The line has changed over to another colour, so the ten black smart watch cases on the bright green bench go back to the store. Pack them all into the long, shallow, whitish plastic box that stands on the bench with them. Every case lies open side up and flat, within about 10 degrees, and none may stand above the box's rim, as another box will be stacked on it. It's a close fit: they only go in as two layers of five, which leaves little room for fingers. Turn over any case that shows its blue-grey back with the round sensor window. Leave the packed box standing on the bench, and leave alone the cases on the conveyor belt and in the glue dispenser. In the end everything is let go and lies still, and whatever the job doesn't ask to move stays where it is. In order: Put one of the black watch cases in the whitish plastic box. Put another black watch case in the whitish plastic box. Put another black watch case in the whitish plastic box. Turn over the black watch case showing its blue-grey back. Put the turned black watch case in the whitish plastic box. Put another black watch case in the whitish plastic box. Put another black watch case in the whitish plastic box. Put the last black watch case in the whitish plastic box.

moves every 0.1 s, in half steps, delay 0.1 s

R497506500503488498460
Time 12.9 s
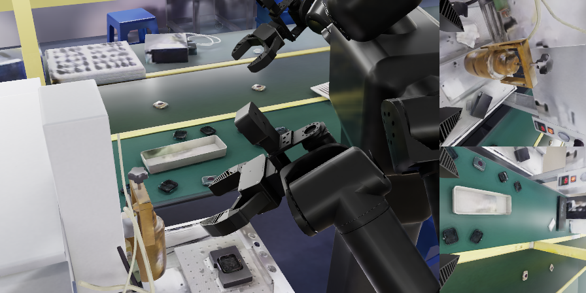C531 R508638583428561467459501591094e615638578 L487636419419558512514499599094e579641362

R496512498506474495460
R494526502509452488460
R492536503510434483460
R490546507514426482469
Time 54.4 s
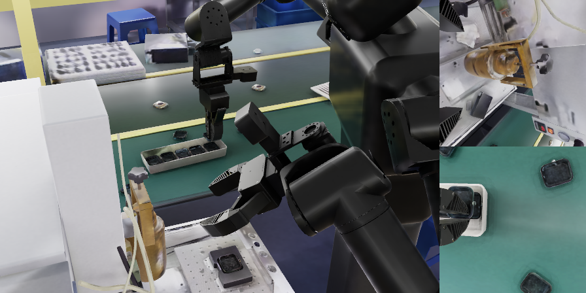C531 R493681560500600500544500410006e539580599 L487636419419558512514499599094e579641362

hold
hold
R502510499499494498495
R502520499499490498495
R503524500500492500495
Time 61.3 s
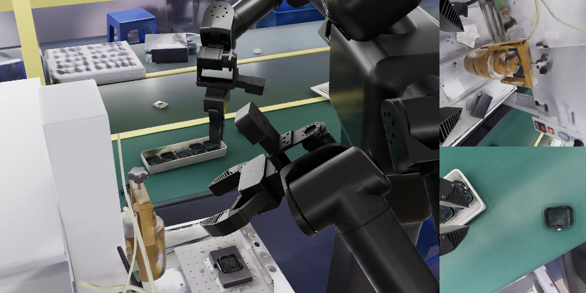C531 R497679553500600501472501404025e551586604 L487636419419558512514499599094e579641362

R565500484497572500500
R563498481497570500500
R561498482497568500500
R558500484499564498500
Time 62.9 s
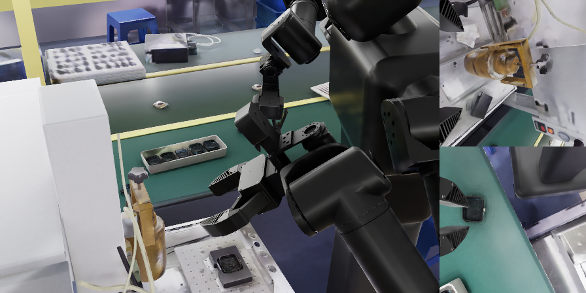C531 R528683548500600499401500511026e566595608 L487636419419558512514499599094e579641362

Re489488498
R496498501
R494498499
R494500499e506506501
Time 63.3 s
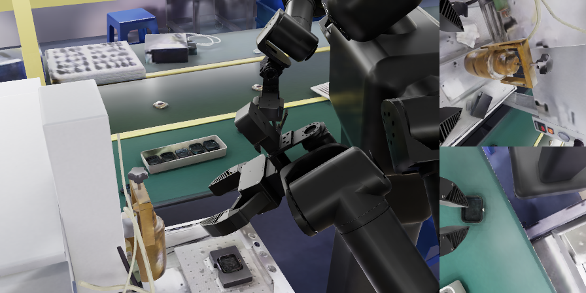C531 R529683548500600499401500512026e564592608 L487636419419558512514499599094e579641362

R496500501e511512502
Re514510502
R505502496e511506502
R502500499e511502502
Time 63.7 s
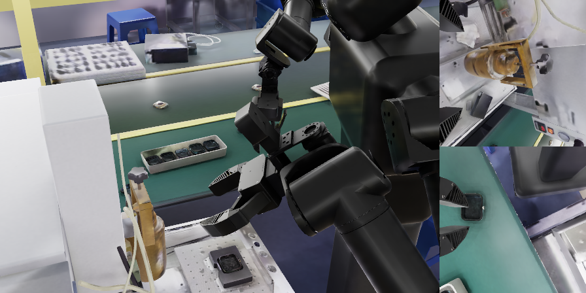C531 R528683548500600499401500512026e563593608 L487636419419558512514499599094e579641362

Re512500503
R495498504e512498503
Re514498502
hold
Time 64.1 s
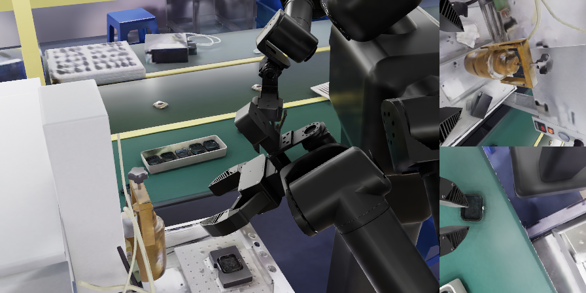C531 R528683548500600499401500512026e563593608 L487636419419558512514499599094e579641362

hold
R497498500
hold
Re511496502
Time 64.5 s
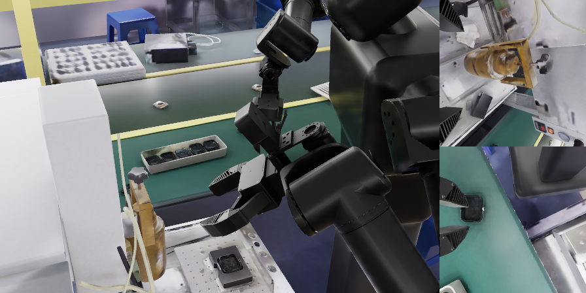C531 R528683548500600499401500512026e563594608 L487636419419558512514499599094e579641362

Re511496502
Re511496502
Re511496502
Re511494502
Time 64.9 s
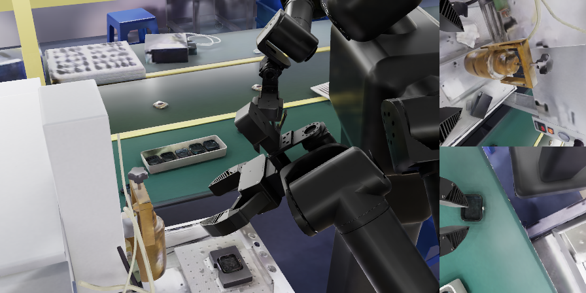C531 R528683548500600499401500512026e563594608 L487636419419558512514499599094e579641362

Re511494502
Re511494502
Re511494502
Re511494502
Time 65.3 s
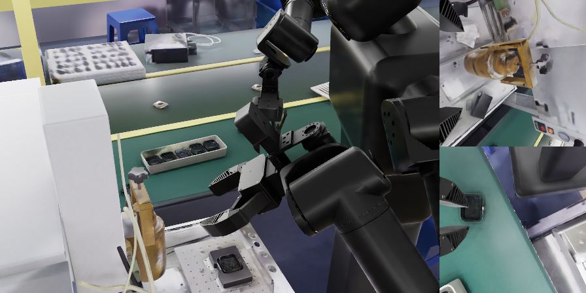C531 R528683548500600499401500512026e563594608 L487636419419558512514499599094e579641362

Re511494502
Re511494502
R494512499500500500491
R489526496500500500491
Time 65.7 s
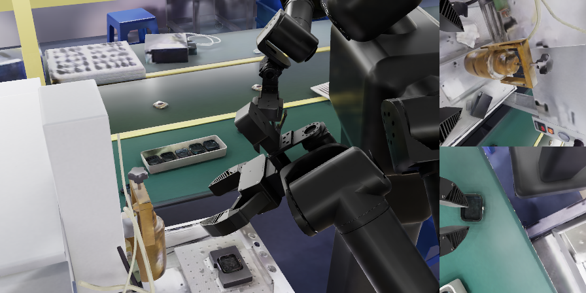C531 R528684548500600499401500512025e562594608 L487636419419558512514499599094e579641362

R493532498502500499493
R497530500
R500524500
R501518502
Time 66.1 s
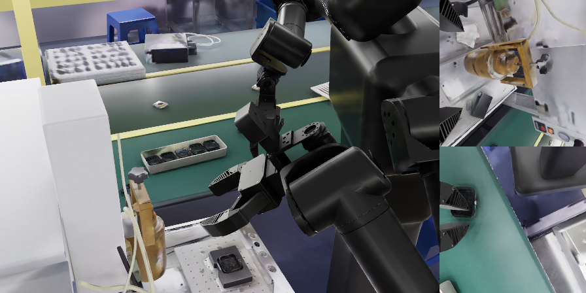C531 R526689547500600500401500512018e558595607 L487636419419558512514499599094e579641362

R501510502500502500483
R501504502500502500483
R500500500500500500490
R498500501500500500495
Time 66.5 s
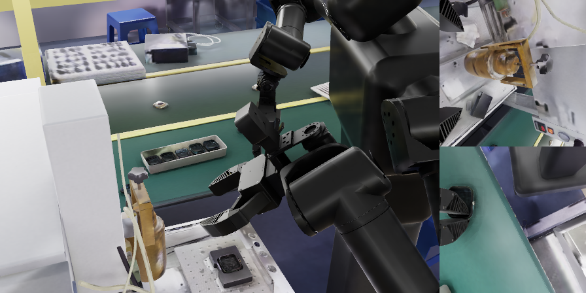C531 R527691547500600500401500512006e558596607 L487636419419558512514499599094e579641362

R498480501
R500458500
R492450499500494503496
R487452500500490503496
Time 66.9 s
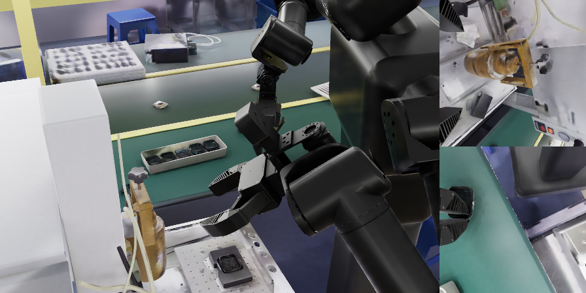C531 R526685547500600500401500511006e559595607 L487636419419558512514499599094e579641362

R490470500500486500496
R484484499500482500496
R481494502500472497496
R469496506499462498496
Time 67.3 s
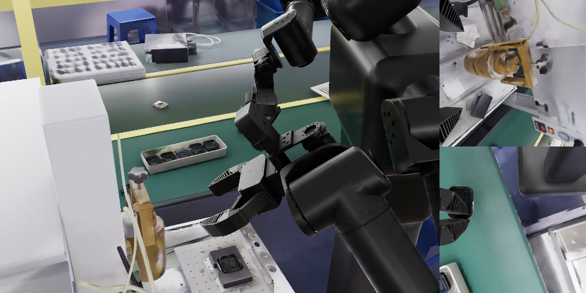C531 R522679547499600500400499497006e564594608 L487636419419558512514499599094e579641362

R460502510502456499496
R451502511503450500496
R444500512500446500496
R440498513501444502496
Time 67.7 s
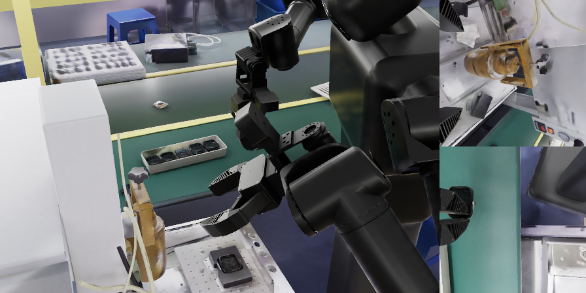C531 R515679547501600499408500461006e567594608 L487636419419558512514499599094e579641362

R435498513501442502496
R436498511501440502496
R431498514501438502496
R430498513501436502496
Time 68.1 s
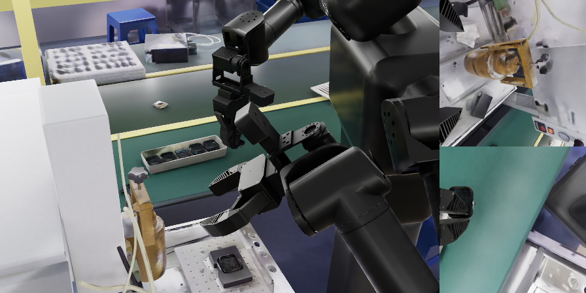C531 R503679548501600499435500424006e560593607 L487636419419558512514499599094e579641362

R427498512502436503496
R426498511501434502496e412474466
R424498512501430502496e404468455
R423498517504428502496
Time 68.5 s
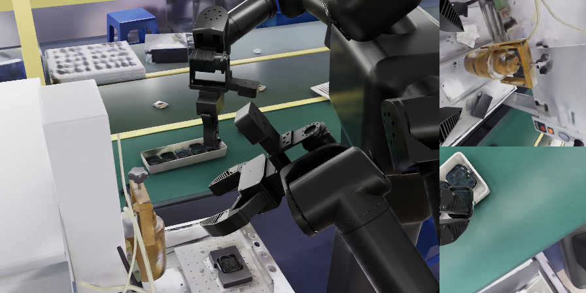C531 R489679548500600499482499402006e543590601 L487636419419558512514499599094e579641362

R428500514503432500496
R431500511501436502496
R452506509501456502496
R468512504500472500496
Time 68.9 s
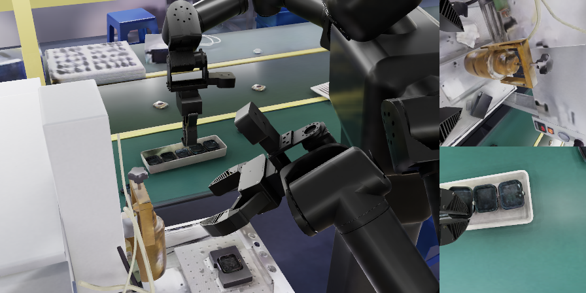C531 R474680550499600500534500406006e526587590 L487636419419558512514499599094e579641362

R485510504502486499496
R496502498
R500500503
hold
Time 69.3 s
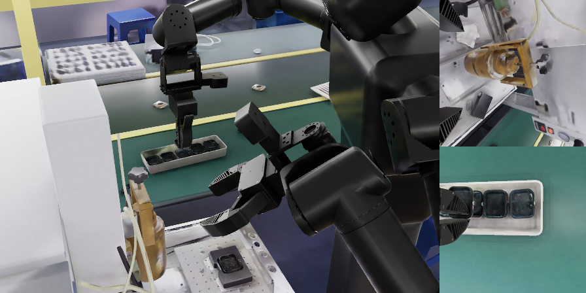C531 R473681550500600500540500408006e523588587 L487636419419558512514499599094e579641362

hold
R500518503
R500534503
R502534499
R500526500
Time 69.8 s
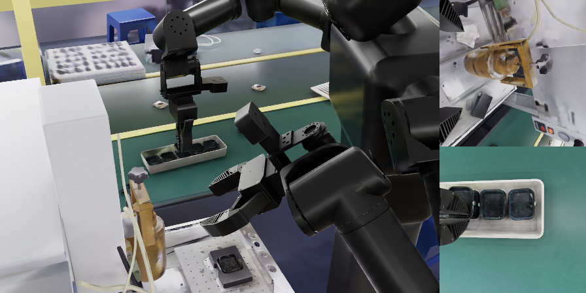C531 R473685551500600500540500408006e523589587 L487636419419558512514499599094e579641362

R500514500500500500514
R500504500500500500507
R500494500
R502486499
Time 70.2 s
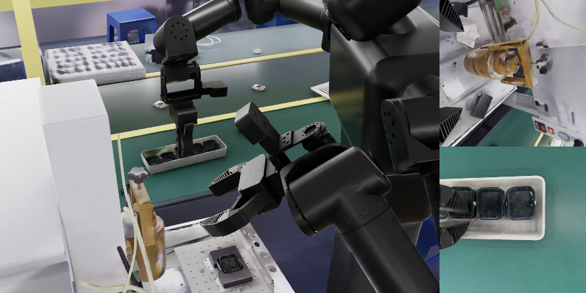C531 R473687551500600500540500408012e522590586 L487636419419558512514499599094e579641362

R498470497e500474500
R496460498e500466500
R473464468498484501500
R454476442500472500500
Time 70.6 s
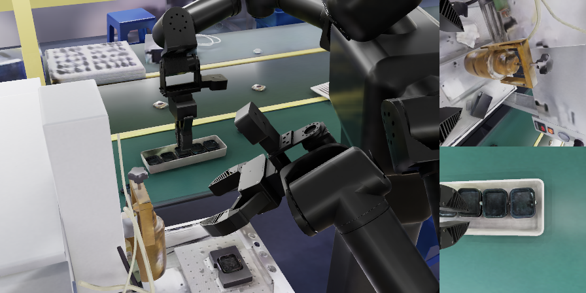C531 R472682549500600500542500409012e521586584 L487636419419558512514499599094e579641362

R434484412501462502514
R427494402501458502514
R431498397498458501511e444476387
R435500406500460500500e456470388
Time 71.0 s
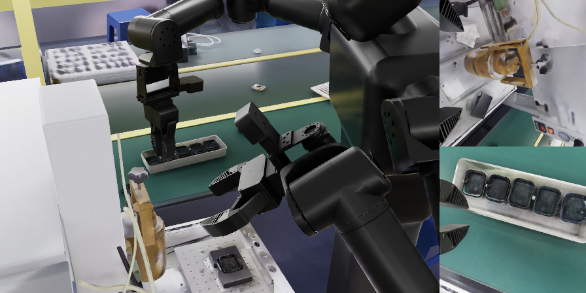C531 R457680527500600498568499427025e508584563 L487636419419558512514499599094e579641362

R433502423504462502500
R433506420501464502500
R454516445501474502500
R472528469503484500500
